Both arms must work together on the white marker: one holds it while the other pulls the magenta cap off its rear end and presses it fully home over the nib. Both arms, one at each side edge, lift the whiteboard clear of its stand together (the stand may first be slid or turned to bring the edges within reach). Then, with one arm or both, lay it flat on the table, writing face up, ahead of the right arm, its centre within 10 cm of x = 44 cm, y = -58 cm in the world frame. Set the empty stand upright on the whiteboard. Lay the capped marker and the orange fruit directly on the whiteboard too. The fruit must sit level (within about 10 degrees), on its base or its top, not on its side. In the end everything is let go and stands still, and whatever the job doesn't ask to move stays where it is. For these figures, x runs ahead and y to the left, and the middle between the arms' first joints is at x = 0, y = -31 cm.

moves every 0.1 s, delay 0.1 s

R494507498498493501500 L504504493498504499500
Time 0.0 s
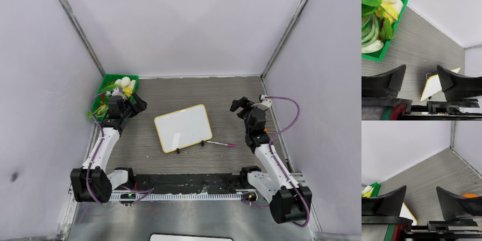C560 R576682383512517598590541482089 L439688384513548587584449515089

R487513496497486502500 L508509487497508498500
R476524493494475504493 L515516476495515496493
R469531490492468505493 L520520467494520495493
R462533488491461505491 L523519462493524494491
R456534486491457506495 L526518460494526494495
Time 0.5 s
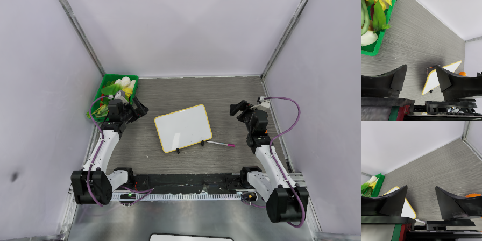C560 R573687381498522598590543492083 L442693380521552583584447512083

R453534485492454506493 L528519459493527493493
R452534483493453506495 L529521458493528493495
R453529483495453507493 L529520457493528492493
R454524482498453507495 L528519457493528492495
R457519483500454508493 L527519456493528492493
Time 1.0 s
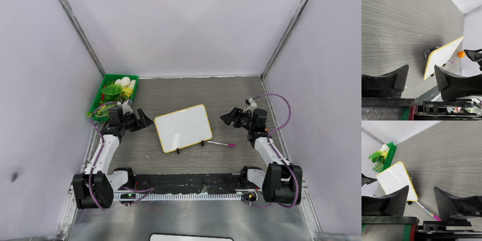C560 R559705377452537580581554523074 L450702366546557568581441495074

R459515485501454509495 L527518456493528492495
R466505491504461508495 L523515462494524492495
R472498493506467507500 L520513467495521493500
R480492493507477505500 L515507477497515494500
R486490494506484504500 L511502485499510495500
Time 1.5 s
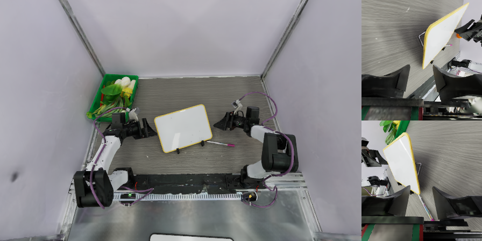C560 R547717372419537545557565550065 L457710353566559547573435480065

R492489496505490503500 L508499490499507496500
R494489498504493503500 L507498492499506496500
R495490500503494503500 L506498493499505497500
R495490500503495503500 L506498493499505497500
R496491501502496502500 L505498495500504497500
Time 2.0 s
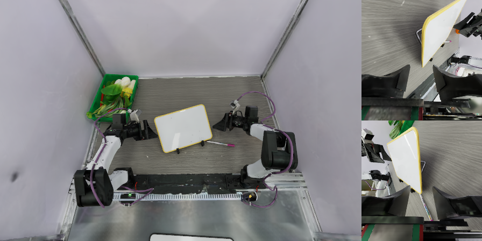C560 R545716371415534540552564557065 L458710351569558544571433477065

R497495500501497502500 L504498496500503498500
R498498499 L503499498
hold
hold
hold
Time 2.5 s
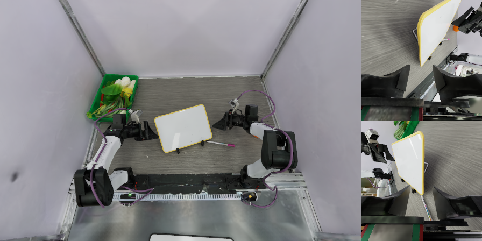C560 R544714371413531537548564560065 L459710350572556541568431475065

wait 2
R495503502 L503503504
R489504504 L507505507
R480507508500501499494 L514508512500499500494
R476509512500502499494 L517510518501497500494
R474511516500504498492 L518511524502496501493
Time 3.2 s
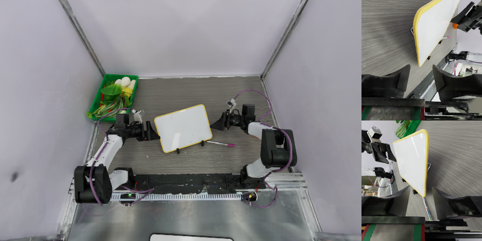C560 R539715371411531533545565561062 L463712350574556537567430474062

R475512519500506498500 L517511528503494502500
R481510519501507498500 L512508528504493502500
R486506519502508499500 L509505526504493501500
R495501518503508499460 L502501521505493501460
R500499516503507499460 L499499517504493501460
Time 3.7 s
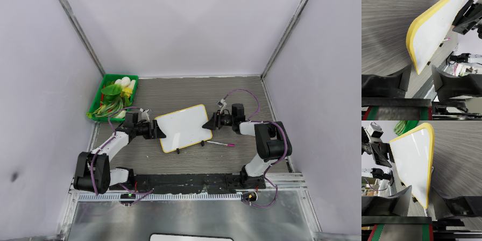C560 R529719373411532531545566561051 L470716354574557536567430474051

R503499513503506499460 L498498513504494501460
R502498511503505499473 L501493511504496499480
R502498511503505499473 L502492511504497499481
R502497511504505499473 L502492511504497499482
R502497510503505499490 L502492511504497499482
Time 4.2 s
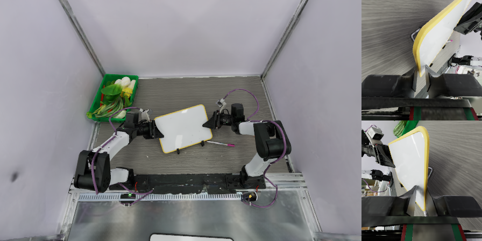C560 R529720374411532533545566560027 L469718355571559538569432476019

R499493511503505499490 L503488514503497498490
R496490512501504499490 L504484516502497498490
R494481517500504499490 L505475521501497498490
R494472522500504499490 L506465528501497498490
R505460524496504498490 L517453531497498497490
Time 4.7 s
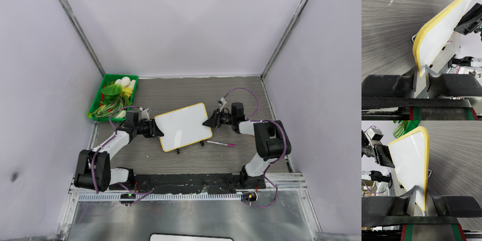C560 R529718377412531535547564561028 L469716358571558540570433475019

R516454518492504498490 L527448528494500496490
R527462512487504497490 L538455525490501495490
R534472506484503497490 L544464521488502495490
R532485500482502497490 L543476516486501495490
R533498498479501497490 L543488514484501496490
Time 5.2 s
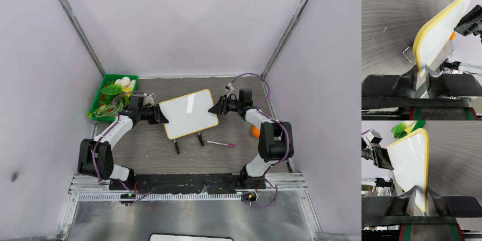C560 R539702389415534540552563558029 L478702370573558537568430477019

R533507499478501498490 L543496514484501496490
R534512500478500498490 L545501516483501496490
R536512499478501498490 L546502518484502496490
R536510499479501498490 L547501518485502496490
R536508499480501499490 L547499519486502497490
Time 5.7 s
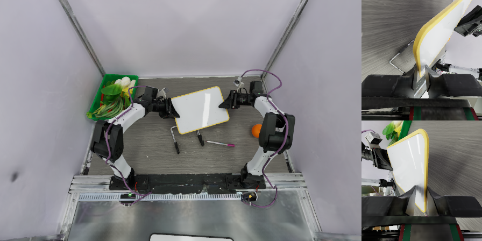C560 R552704395418543537557568546029 L491703378576560526564424487019

R523505493483500500490 L534496511489501498490
R522506491482500500490 L533498510489501498490
R523506491482500500490 L534499510488501498490
R530505497481500499490 L541500517488502497490
R535511498481500499490 L544506519487502497490
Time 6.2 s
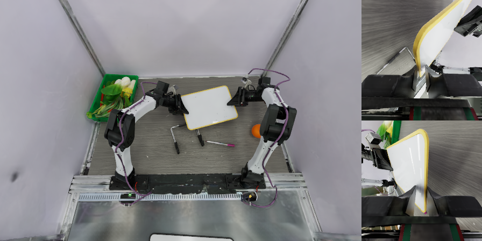C560 R566707400420550534560572535029 L504706385578560516562421495019

R534515495480500500490 L541510515486502497490
R529516491480500500490 L535510511487501498490
R525520490481500501490 L530514509488501498490
R524523490483500501490 L527518509489501498490
R518519489485500501490 L521515507491501499490
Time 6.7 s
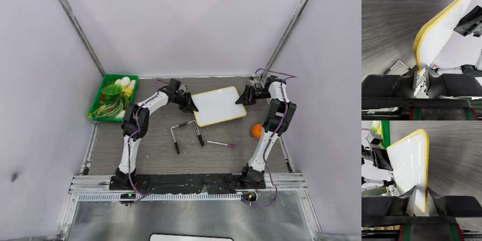C560 R582715407423557528564574523029 L520714393581558506558419505019

R517522488486500501490 L518519507492501499490
R514521488488500502490 L514518505494501499490
R514519490489500502490 L513517507495501499490
R508512489491499502490 L509511506
R506510489493499502490 L507509505
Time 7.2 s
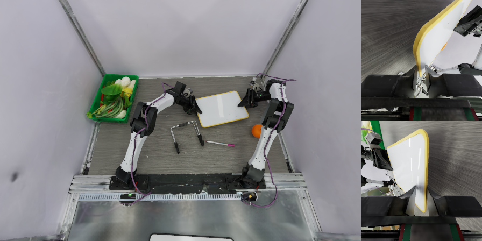C560 R588726409424561523565575516029 L526725396582558499557419512019

R504507487494500502490 L504507503
R503505488495499502490 L504506504
R503507489495499502490 L504507505
R502506488495499502490 L502505504
R501506488495499502490 L502505504
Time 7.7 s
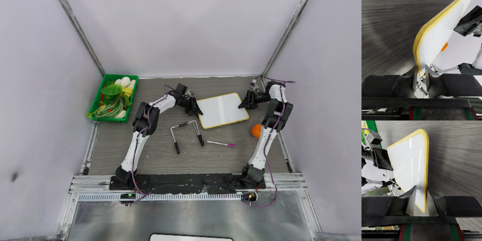C560 R590730409424562522565575514029 L527729396582557498557419514019

R501504489496499502490 L501503504
R501505488496499502490 L501504504
R500507488495499502490 L500506503
R499508487495499503490 L500507503
R499507486494499503490 L500505502
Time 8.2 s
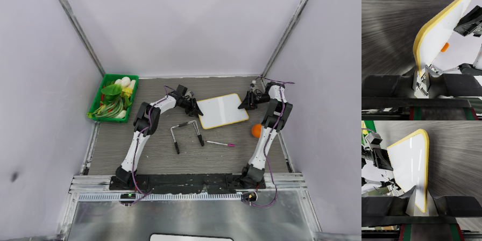C560 R590732409425562523565574514029 L528731396582557498556418513019

R499505485494499503490 L499503502
R498503485494499503490 L499501501
R498502485494499503490
R498502485494499503490
R498502485494499503490
R498502486495499503490
R498501487495499502490 L499500502
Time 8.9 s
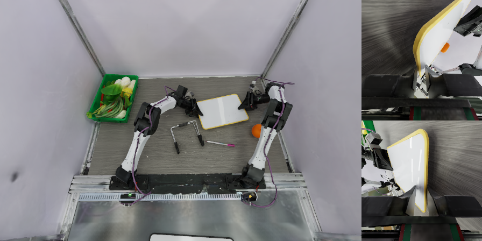C560 R590733409425562522565575514029 L528733396582557498556418513019

R497500489496499502490 L498499503
R497499491496499501490 L497499504
R498499493497499501490 L497499505
R498499495 L498499505
R499499497 L499499505
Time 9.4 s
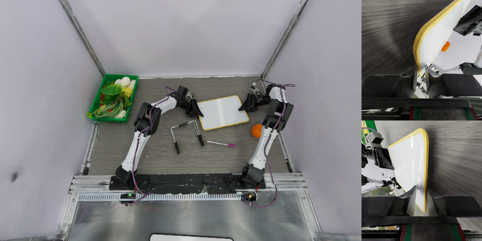C560 R591734407423560521563577512028 L528733395582557496557419513019

R499499498 L499499505
R499500499 L500499505
R499500499 L500499504
L501499504
L501499504
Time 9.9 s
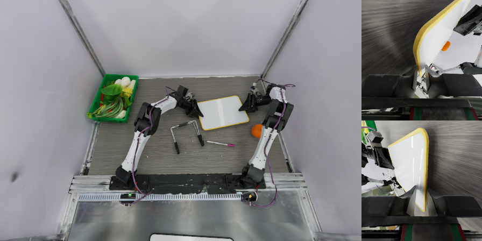C560 R591734406423560521563577511028 L528733395582557496557419513019

L501499504
R501500500 L502497504501499500514
R503500501 L503495505501499500513
R503500501 L497492503501499500512
R503500506502500499475 L492487496499501497500
R503502507504500499475 L483482490498502496500
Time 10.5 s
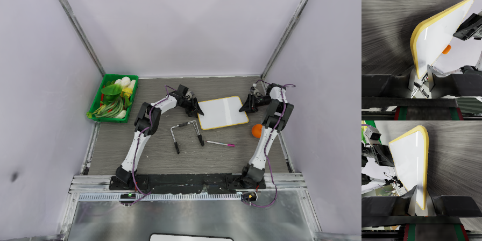C560 R591733404423561518563578508025 L528733398580560500559420512031

R503502507504500499475 L473477488498502496500
R500500507505500499516 L464471486497502496500
R497499509506500498517 L460464485497503496500
R503498512508500493517 L465448482500502496500
R508495513508501490500 L471439474500502497500
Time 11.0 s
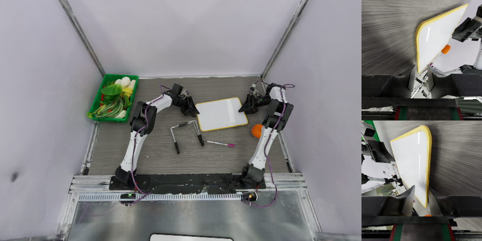C560 R590733403423562515563577507038 L519729400580560505559421513031

R519494516510501483500 L479445465502497498500
R528492518511502477500 L483456463505492500500
R530476517512502478500 L486471463508486500506
R528460517512502480500 L489477470511481499506
R511455506513496484500 L494478473513477494508
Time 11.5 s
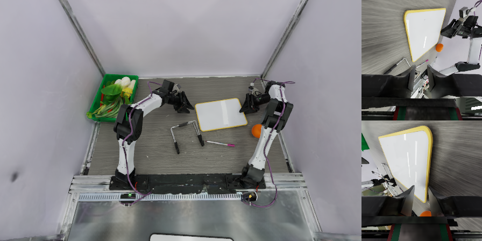C560 R594733403434574513575565512039 L510711393577559521559420510034

R494452495514489486500 L496476476515474489500
R477460478514481485500 L495474479516473483506
R462472467514473484500 L495471482517472479500
R456483464514469483500 L495470485516473474505
R458490467516468482500 L495470485515474471500
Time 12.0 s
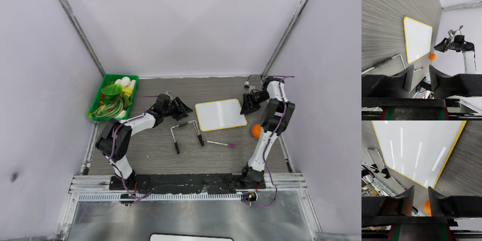C560 R588723391447585504581549532039 L508704384570544556547412511043

R462493471518468482506 L494469485513476467505
R464494472518468482506 L492469485513478465500
R463494474519468483506 L491470486511482468500
R462495474518469484500 L491473487509487472500
R460496473517470484500 L493484490505493482500
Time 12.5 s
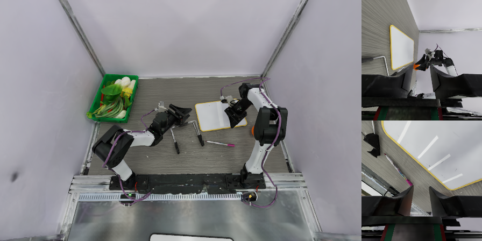C560 R570722371468594489564529571046 L507695380559511580513401504048

R459496473517470485500 L494498491501497490500
R457497472516471485500 L497509489499501497500
R456497471515472486500 L499516487497503500500
R464498479514478489500 L500522486496504503500
R471498485512485492500 L501525485495505504500
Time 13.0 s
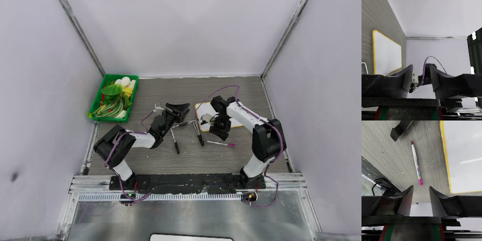C560 R554721352496599490525511596046 L505687382553496585497400497048

R483499498510496498500 L502524487495505504500
R491499506509504501500 L503515491497504503500
R494499509507507504500 L503507495499503501500
R493499509507507506500 L503501496
R492500509506507507500 L502500498
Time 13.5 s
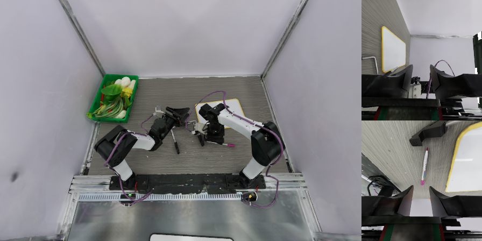C560 R550720348507600495512505599046 L505693379555501584500400501048

R491500508506507507500
R492499508505506506500
R493500507504505505500
R495501505502503504500
R497501502501501503500
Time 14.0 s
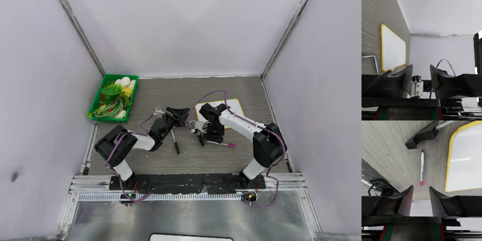C560 R548720350503600500516500599046 L505693378556501583500400501048

R498501500
R499500498
R499500498
hold
hold
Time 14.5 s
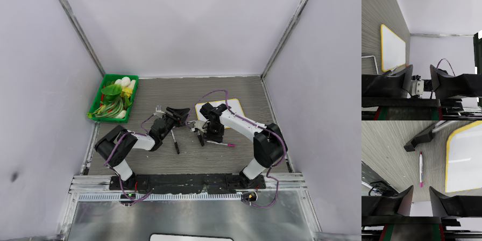C560 R548720350501600500518499598046 L505693378556501583500400501048

hold
hold
R502508500
R503516500
R503528500
R502536503
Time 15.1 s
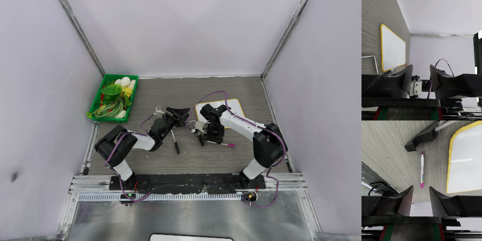C560 R549723349501600499518501598046 L505693378556501583500400501048

R499541505501499500494
R497545507501499500494
R496542508501499500494
R496537508
R496526509
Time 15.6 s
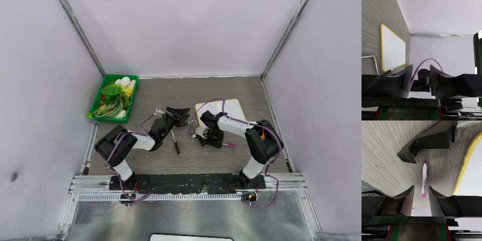C560 R550735348502600498518502598041 L505693378556501583500400501048

R496519508
R496519508502499501460
R496519507502499501460
R496518504500499501473
R496516501499499501492
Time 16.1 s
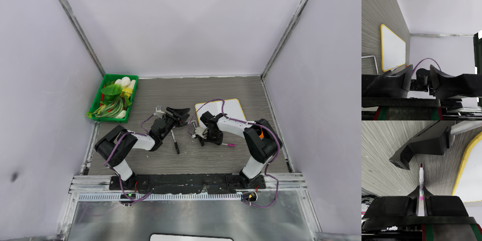C560 R550738350502600501518499598009 L505693378556501583500400501048

R496516501499499501492
R496516501499499501492
R495510503501499503492
R493504506503499504492
R493493510505499505492
R493483515507499506492
R500471520504510505492
R508461524500521502492
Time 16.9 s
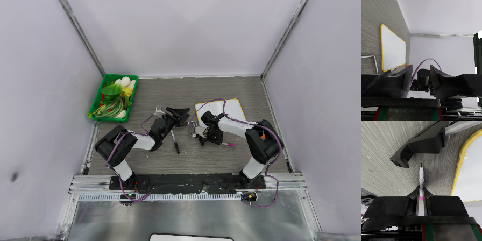C560 R550736351499600503519497598009 L505693378556501583500400501048

R511453528497541500492 L506501493500502500500
R511452526494557499491 L511503486500505500500
R508457518491568499491 L521505474500508500500
R505461512489574498491 L527508465500511500500
R501460511490577499491 L530510460499512501500
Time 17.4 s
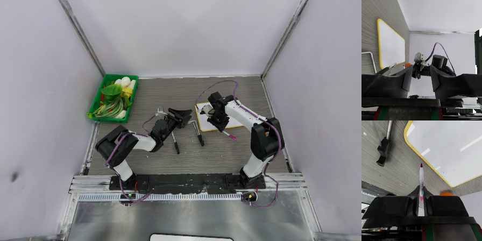C560 R553719364497600506566497575009 L509693374560500580500400500048

R497458513492579499491 L529512459499512501500
R494458515493580499491 L527513460499512501500
R492459516493581499491 L527513461499512501500
R493468512493581499491 L521512467499510501500
R494477507493582500491 L516509473500508500500
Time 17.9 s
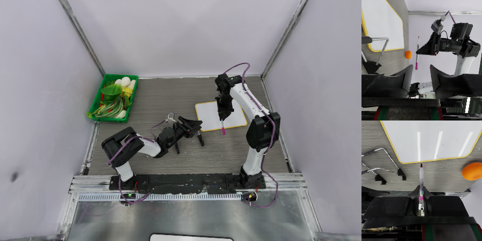C560 R552703372499600505600501503009 L521695361572501570500400501048

R497489500493572499492 L508505484500504500500
R498496499494561499492 L502503492
R498497501496541499492 L499502496
R499498502498525499491 L498502497
R501498501499514499491 L498502497
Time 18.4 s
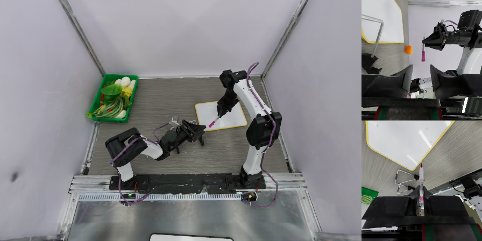C560 R550698374500600500571500429009 L525697355576501565501400501048

R502498500499508498491 L498502497
R502498499499505498491 L498502497
R502498499499503498491 L499502497
R502498499 L500501498
R501498501
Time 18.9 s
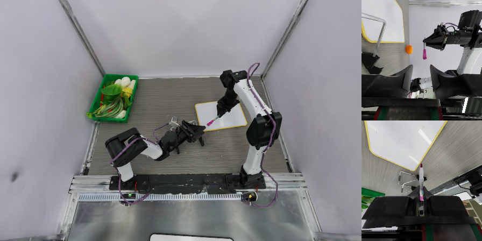C560 R550698374500600498564499423009 L525698354576502565501400501048

R501499502
R501499503
R501499503
R501500503
R501501502
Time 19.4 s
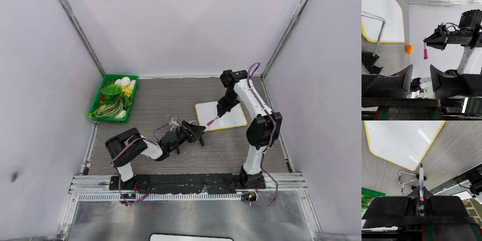C560 R550698374500600498563499423009 L525698354576502565501400501048

R501502501
R501502500
R501502500
R501502500
R500502500
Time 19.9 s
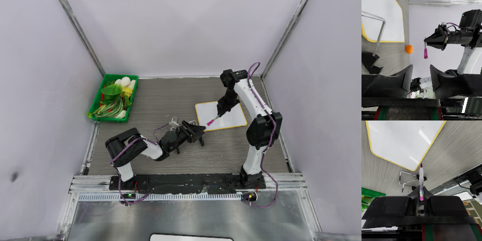C560 R550697374500600499563499423009 L525698354576502565501400501048

hold
L504495502
L509491504500501500500
L518488510
L527485515
L533486521500501499493
L533497523499501501493
L528510520498501504493
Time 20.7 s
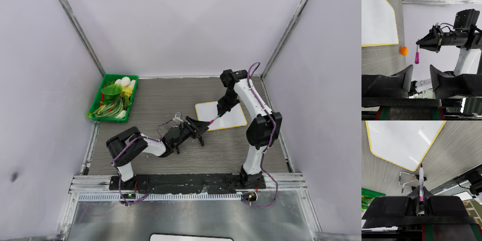C560 R550697374501600499563499423009 L531692358576497565497400499045

R498501498 L523509518498501504500
R498500498 L514503512499501502460
R498500498 L509502508499501502460
R498500498 L506503505499501502472
R498500498 L506498504500501500490
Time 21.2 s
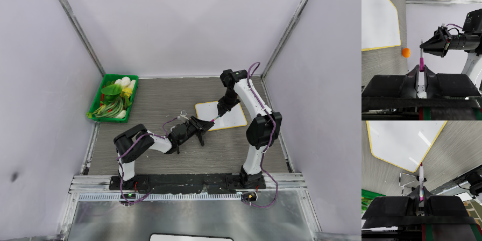C560 R551698375502600499563498423009 L537695362576501565501400501011

R499500498 L506498505500501500490
L506498505500501500490
R499500498 L501498501
R498500498 L496498496
R497500498 L487498489
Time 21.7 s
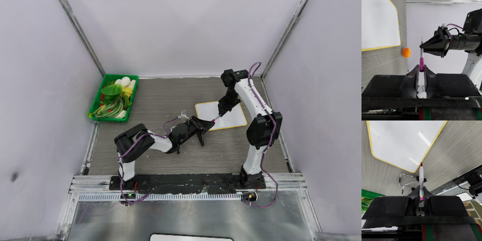C560 R551698375502600499563498422009 L538695362577502564501400501011

R497500498 L480498483
R497500498 L473498478
L469500476
R506501504502501497492 L472501479
R513502507503501495492 L476502482
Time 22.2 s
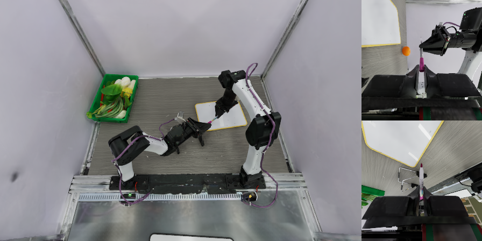C560 R546697372495600495565499424009 L532694358577501564501400501011

R518502511505501493492 L483503486
R519502511505501493492 L488502489
R510501506503500496492 L493498493
L494496493
R496499499 L494496493
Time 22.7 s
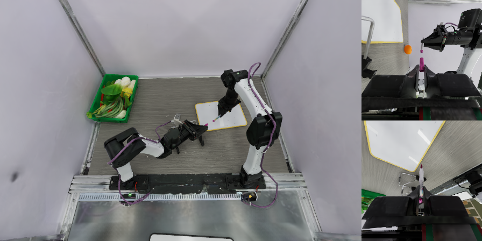C560 R551698374501600498563498422009 L528695356577503564502400502011

R495499498 L494496493
R495499498 L494496495
R496499498 L496496497
R497499498 L498498499
R497499498
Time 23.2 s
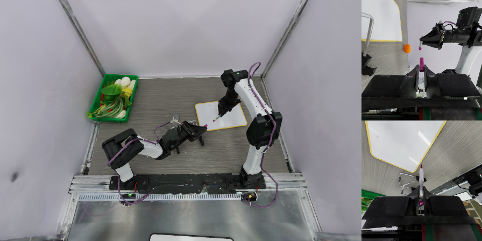C560 R551698375502600499563498422009 L527694354577501564501400501011

R497499498
R497498498
R497498499
R497498499
R498498499
